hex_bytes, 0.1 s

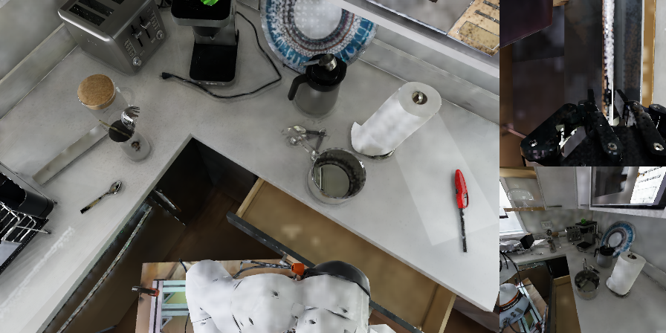R 336 1087 -115, 16 54 82, 30 -82 48, 32. Camera 1015, 0 94 34, 100 0 0

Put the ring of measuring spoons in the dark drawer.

800806805800800800A1E
